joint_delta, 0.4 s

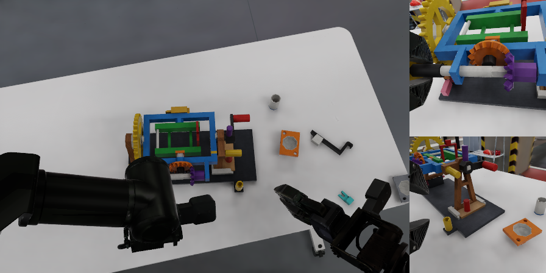R joints 62 -61 -30 -136 -138 9 -17, 340 -237 154, 64 49 -59, -46 -38 -81, 35. L joints -105 13 -118 -114 112 69 60, 435 68 154, 64 10 -76, -77 10 -63, 19. Camera 149 -28 1099, 36 -7 -93, -18 -98 0

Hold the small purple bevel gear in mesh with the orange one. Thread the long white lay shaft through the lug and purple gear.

R543540439573693617624501 L500500500500500500500486
